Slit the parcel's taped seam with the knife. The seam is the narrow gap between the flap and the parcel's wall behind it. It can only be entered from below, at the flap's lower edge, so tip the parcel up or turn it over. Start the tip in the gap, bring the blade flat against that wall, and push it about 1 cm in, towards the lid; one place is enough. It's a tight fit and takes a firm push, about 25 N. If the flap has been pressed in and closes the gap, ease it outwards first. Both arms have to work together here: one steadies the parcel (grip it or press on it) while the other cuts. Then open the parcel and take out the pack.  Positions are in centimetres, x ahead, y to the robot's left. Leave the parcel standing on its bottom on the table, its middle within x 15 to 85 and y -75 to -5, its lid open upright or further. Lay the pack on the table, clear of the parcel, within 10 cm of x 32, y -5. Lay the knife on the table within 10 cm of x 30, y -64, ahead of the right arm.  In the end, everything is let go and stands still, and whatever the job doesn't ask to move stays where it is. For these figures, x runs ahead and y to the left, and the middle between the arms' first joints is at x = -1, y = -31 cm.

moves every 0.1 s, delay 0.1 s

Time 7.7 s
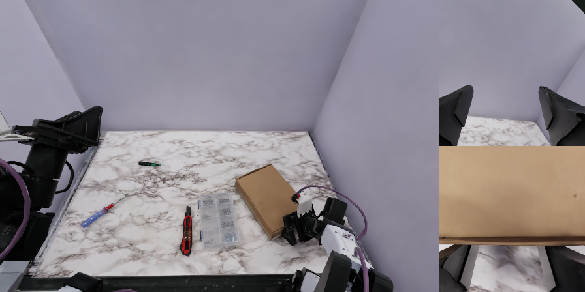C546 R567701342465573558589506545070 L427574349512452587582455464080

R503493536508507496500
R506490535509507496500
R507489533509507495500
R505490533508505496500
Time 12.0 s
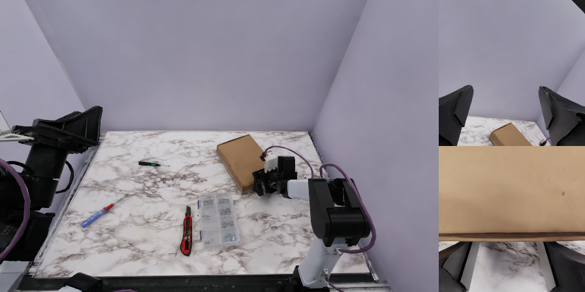C546 R547700391468567567590500543070 L427574349512452587582455464080

R508470495501500500500
R509463491501498500500
R513459504501491500460
R516461517500484500460
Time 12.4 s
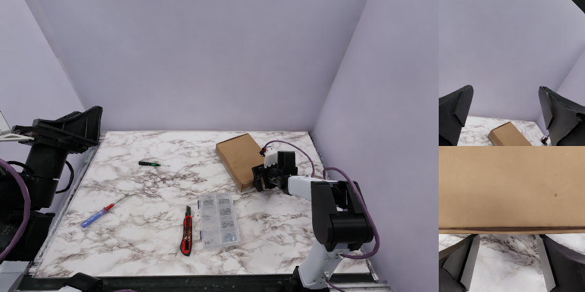C546 R546690392466565568589500545058 L427574349512452587582455464080

R519472528498479500460
R518486528496476499468
R509505511492479500473
R508514508491479500489
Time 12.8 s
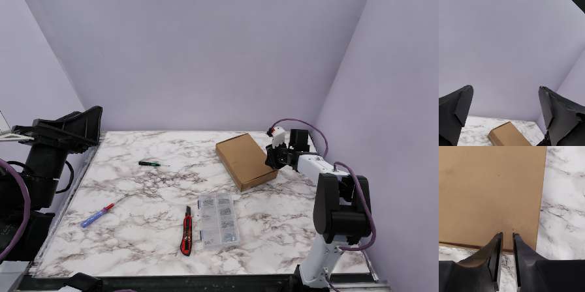C546 R552678406457561566582496557005 L427574349512452587582455464080

R508512511492478500500
R508508513494481501500
R512510515495481501500
R510513509494482502500
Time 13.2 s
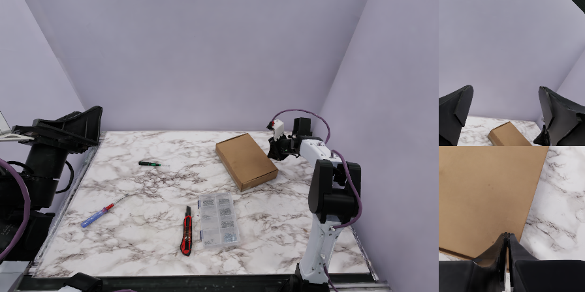C546 R555678415447564555570496571000 L427574349512452587582455464080

R509512512494482502500
R507513503494486502500
R505513497493488503500
R504511494493489503500
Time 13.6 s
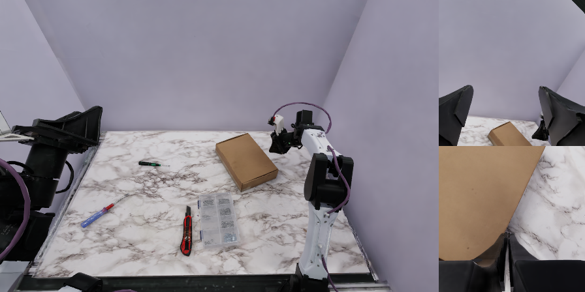C546 R557680422441565547560496580000 L427574349512452587582455464080

R505508499495490503500
R506510498495491503500
R506512494494492503500
R505511493494493504500
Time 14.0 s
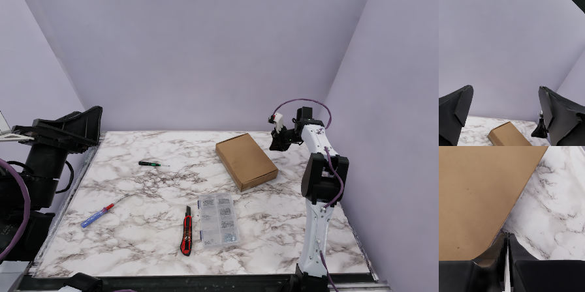C546 R558679426438565543553495584000 L427574349512452587582455464080

R505510494494494504500
R505509494494494504500
R505509493494495504500
R503510490493496504500
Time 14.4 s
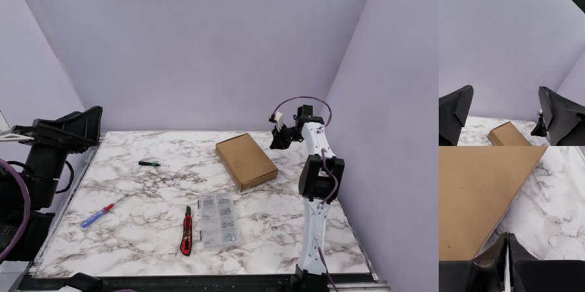C546 R559679429436565541550495587000 L427574349512452587582455464080

R502510486493497504500
R502509486494498504500
R502508487494498504500
R502507489495499504500
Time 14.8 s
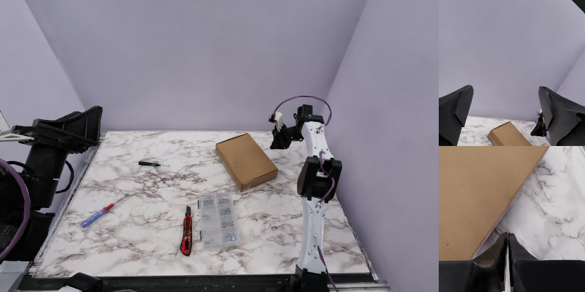C546 R559680428435566538548496588000 L427574349512452587582455464080

R502507490495499504500
R502506494497500503500
R500505496
R499505498
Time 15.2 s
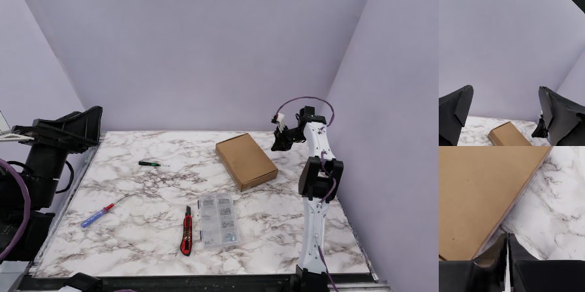C546 R560681426433565536548501588000 L427574349512452587582455464080

R498504499
R499502500
hold
hold
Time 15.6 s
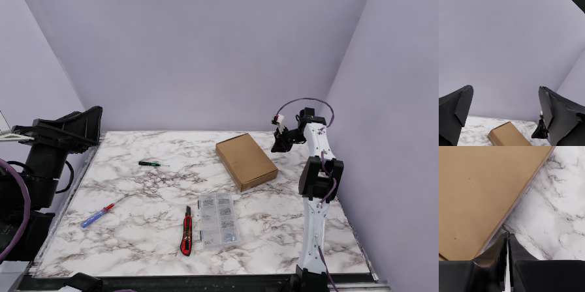C546 R560682425433565534547502588000 L427574349512452587582455464080

hold
R500499502
R500499502
R500499502
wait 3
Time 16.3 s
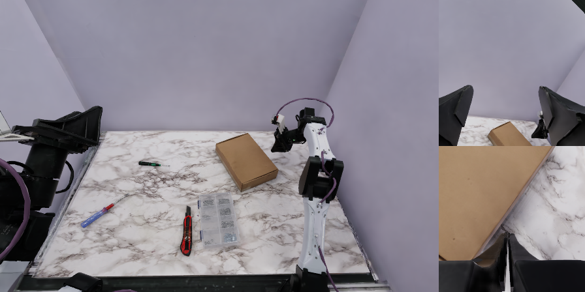C546 R560682426433565535547502588000 L427574349512452587582455464080

hold
R502511497
R503523494
R503532491
R504522495505501499500
R506501505510502498500
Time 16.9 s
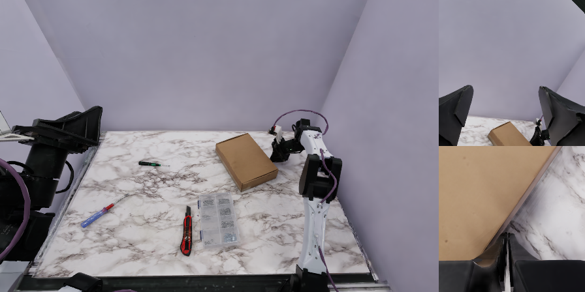C546 R559697420431567528547512587000 L427574349512452587582455464080

R506487511513501497500
R505480515513501497500
R502484511510501498500
R495484505507501498500
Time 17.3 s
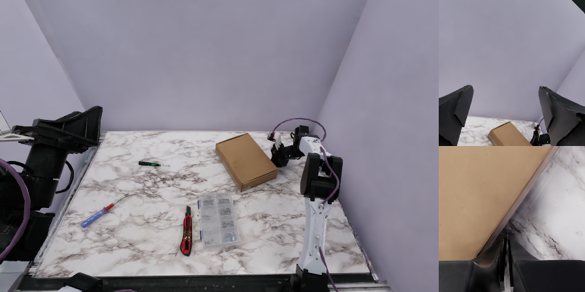C546 R560703420432566532548507588000 L427574349512452587582455464080

R489483500505501498500
R481482499504502499500
R474482500503502499500
R466482502503502498500
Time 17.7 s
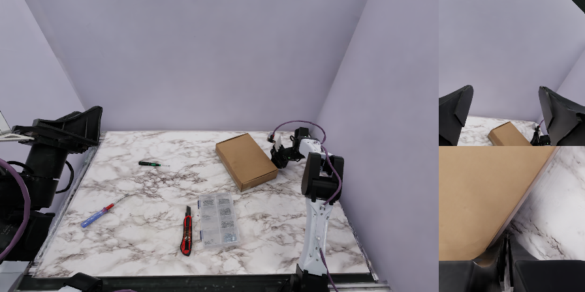C546 R558703419432565534549505587000 L427574349512452587582455464080

R462482504503502498500
R462482503503503497500
R465483504503504497500
R477483505503504497500
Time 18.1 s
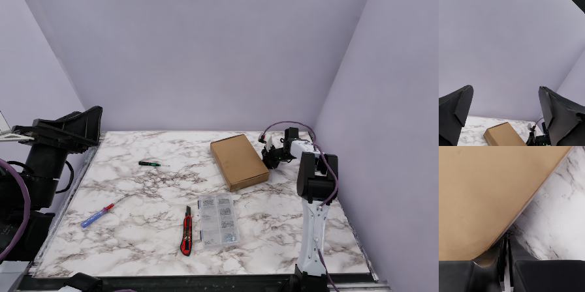C546 R548703418432565534549505587000 L427574349512452587582455464080

R481482506504504497500
R483483506504504498500
R482483504504504498500
R484482504503503498500
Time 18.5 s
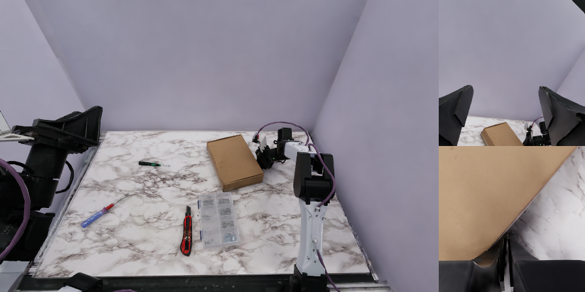C546 R542703418433565535550505586000 L427574349512452587582455464080

R483482504503503497500
R486482504503503497500
R487483504503503497500
R487482503504503498500
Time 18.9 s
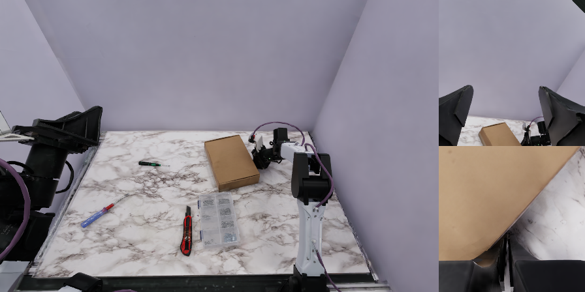C546 R538703418434566536551505586000 L427574349512452587582455464080

R486482503504503498500
R486482503504502498500
R488482504503502498500
R491482504504502498500
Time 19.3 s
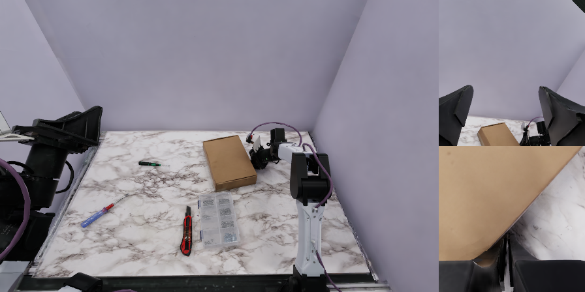C546 R536703418434566537552505585000 L427574349512452587582455464080

R494482504504502498500
R496482504504502498500
R496482504504502497500
R496482504504501497500
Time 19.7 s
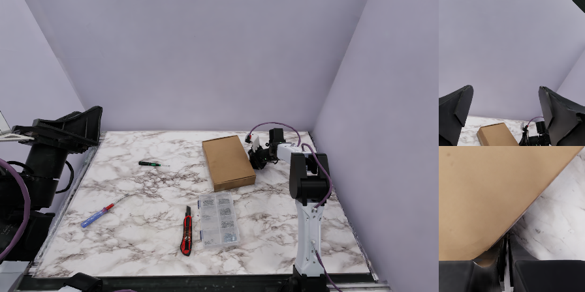C546 R535703418434566537553505585000 L427574349512452587582455464080

R496483504504501498500
R497486504503501499500
R500494503
hold
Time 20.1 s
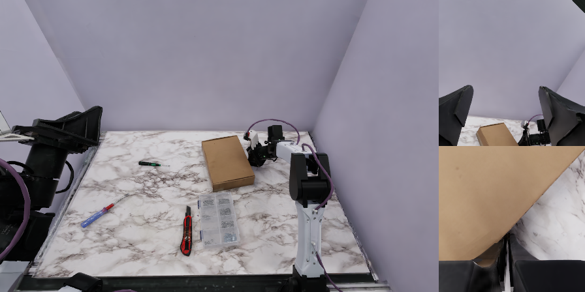C546 R533698419436565540553501585000 L427574349512452587582455464080

R502504500
R502504500
R502504500
R501504500
R501503500
R501503500
R501503500
R501503500
R501503500
R492504499499501500500 L507507512497501506480
R482504497499503500500 L514514524494502512480
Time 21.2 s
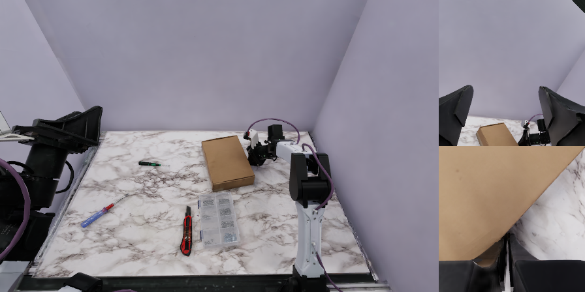C546 R533698419436565540554501584000 L427574349512452587582455464075

R479505497499503500500 L515514525494503514485
R472505495499504500500 L519518530493504518500
R468500495500504500500 L518515527494505519500
R472497497501504501500 L515507518497505517500
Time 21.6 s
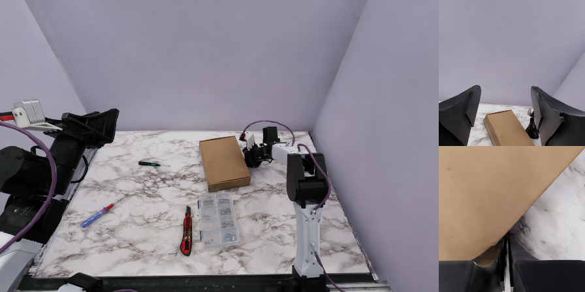C546 R528701418438567541557502582000 L433585362520466592586462467061

R472493497502505501500 L515505518498506518500
R472489499503505501500 L516509521498507519500
R475487500504505501500 L514509520498506518500
R472488500503505501500 L515515523497507518500
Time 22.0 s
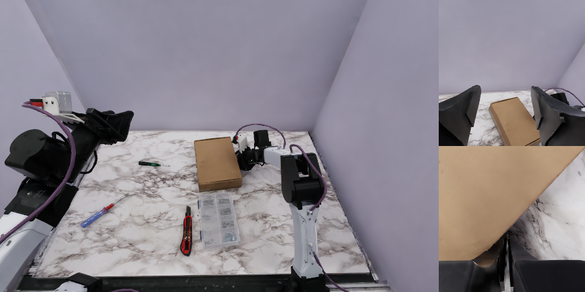C546 R521703416440568543560503580000 L436589368529474592589472464061

R471488499503505501500 L515516522497508518500
R474489499503505501500 L513512520498508517500
R481489499503503501500 L513515521498509517500
R489489500503502501500 L513517521498510517500
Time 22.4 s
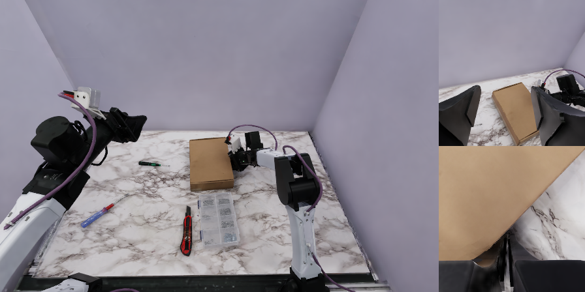C546 R514703416442568545563502578000 L441598377538488592590483460061

R495489501503502501500 L512515519499510516500
R500488502505498504500 L512518520498511516500
R502488502507495507500 L513520520498513516500
R504488502508493509500 L512518519499513514500
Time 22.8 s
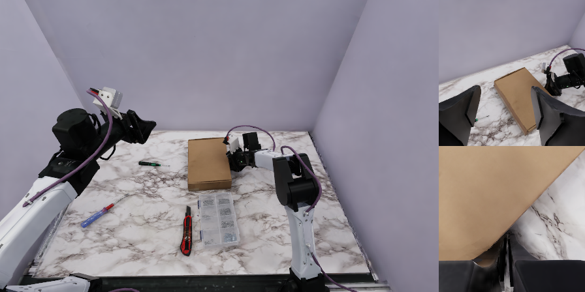C546 R512703416442566547564502577000 L444608384547500588588493453061

R503488503509490511500 L511521519499514514500
R504488505510488512500 L511524519499514514500
R504488507511488511500 L511521518499514513500
R501490509512487512500 L511523518499516512500
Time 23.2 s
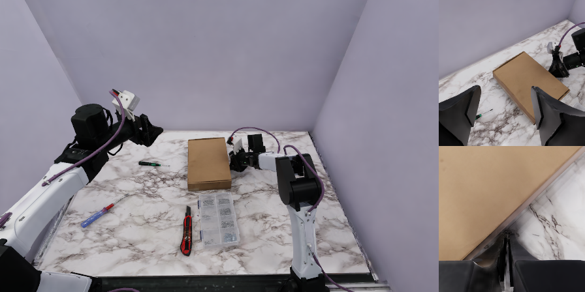C546 R514701417432557547559504581000 L448621392557515581581501442061

R498496508511486512500 L510525517499517511500
R496502506510486511500 L509526516500517510500
R497506503507488508500 L509529515500518509500
R497502502505491505500 L510529513500519508500
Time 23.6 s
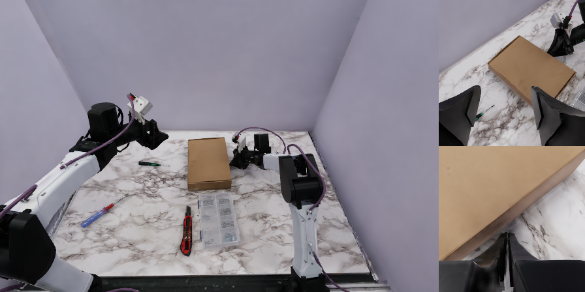C546 R514700419424548545552503585000 L450632397565524572574504432061

R497497502505493504500 L509529513500519508500
R498495503505495503500 L507515508501515505500
R499496504505496502500 L506516507502515504500
R500497504504497502500 L506519507501517503500
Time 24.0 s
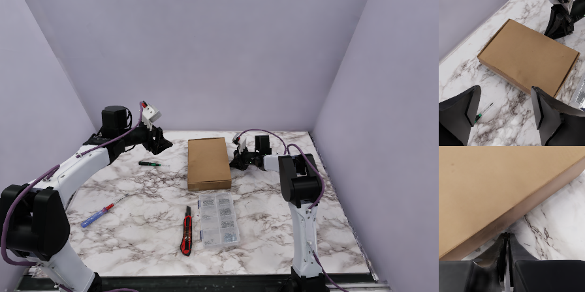C546 R513700419421545542549503587000 L452645401572533561563504423061

R501499503503497501500 L506526510501519502500
R501500502 L505522508500515501500
L505525504500516500500
L505523502501517499500
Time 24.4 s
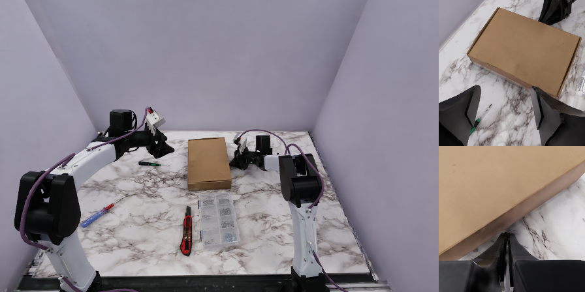C546 R514700420420542542547502589000 L453657404579537549552502415061

L506524505501519498500
L504521504501516498500
L503519501500515497500
L503512498501514496500
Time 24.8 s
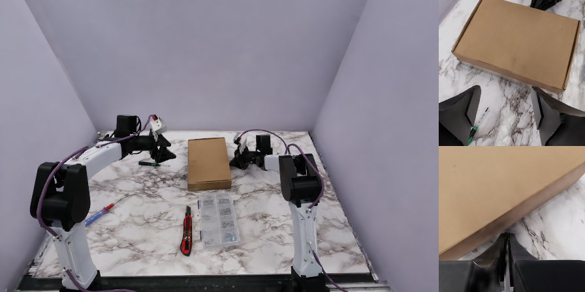C546 R513700420419542542546501589000 L454668406584539538541500409061

L503507499502513495500
L502506499502511495500
L502505498501510495500
L502502499501509495500
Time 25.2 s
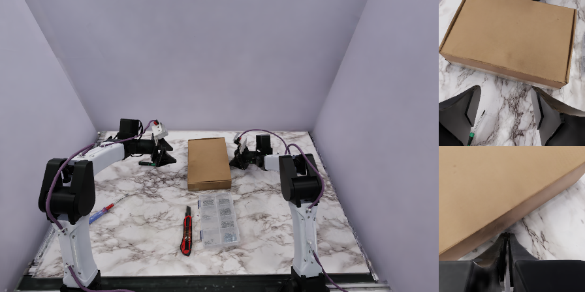C546 R513700420419542542546501589000 L455673406588537530533499406061

L502500500501508495500
L501499500501507495500
L501500499501507495500
L501500499501507496500
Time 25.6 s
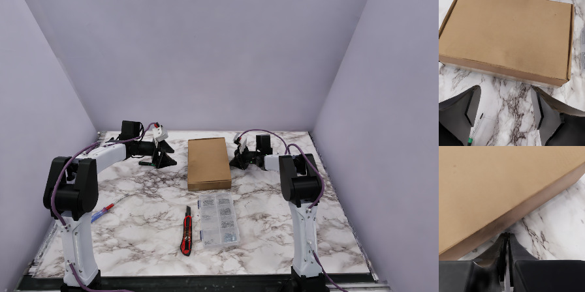C546 R513700420419542542546501589000 L455676406589536527530498405061

L501497499501506496500
L501494499501505496500
L500492499501504496500
L500491499501504496500
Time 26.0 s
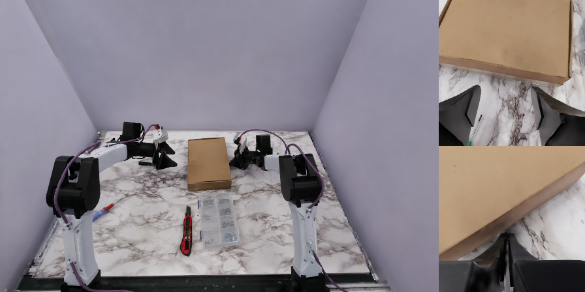C546 R513700420419542542546501589000 L455678406590535525527498404061

L500491499501503497500
L500491499501503497500
L500493499501503497500
L500495499
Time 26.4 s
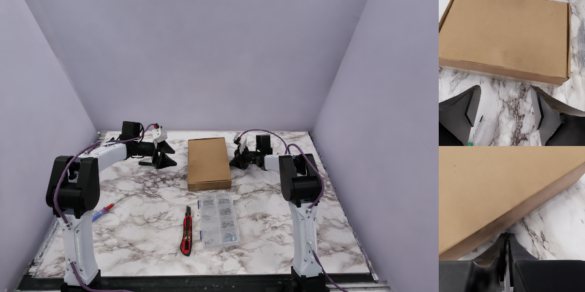C546 R513700420419542541546501589000 L455676406592533524525498403061

L501498499
L501501499
hold
hold
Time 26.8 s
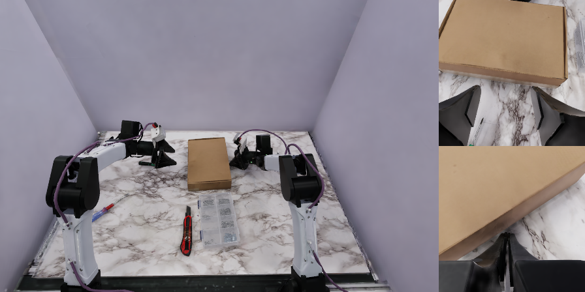C546 R513700420419542541546501589000 L455675406592531522524498403061

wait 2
R500500499500504500500 L505513506500503501500
R500500498500507500500 L511526512500507501500
R501500497500509500500 L514533514499508501500
R501499495500511500500 L516539512499510500500
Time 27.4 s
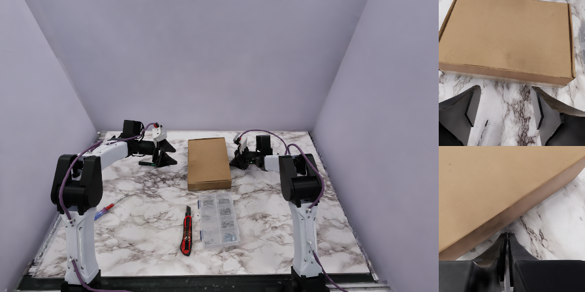C546 R514701420421543544549502587000 L456679410593531520522499402061

R499492496502512501500 L519537508499512500500
R498491495501512500500 L521529509500513499500
R495494495501509501500 L518521503500510499500
R494497497501506501500 L512514494499506499500
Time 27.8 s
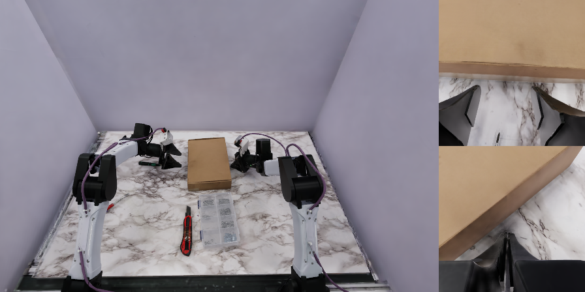C546 R515702419426544552558501581000 L460693417594532511512499401061

R493500497501503501500 L508510490499503500500
R492503496 L507507492
R488503494 L512507493
R484503493 L518504495
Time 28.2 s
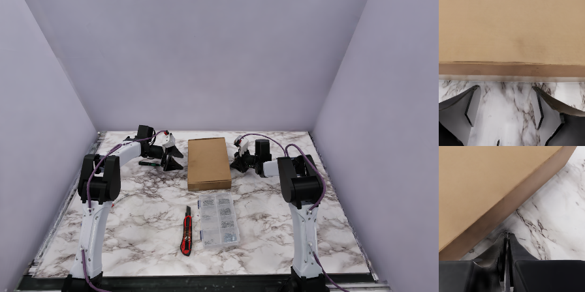C546 R515702420428543554560501580000 L460695415594532509510498401061

R485504493 L522502496
R488503494 L524501497
R493504494 L526500494499502499500
R495504495 L528499493499503498500
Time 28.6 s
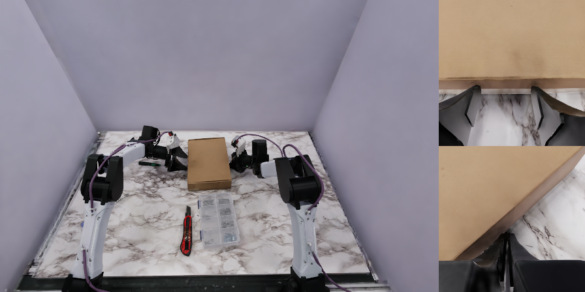C546 R512702419427543554560500580000 L466694415595531507508500400061

R495504495 L522495494500503498500
R495504494 L520492493500503498500
R494503494 L520487492499503499500
R494503493 L521480492499503499500
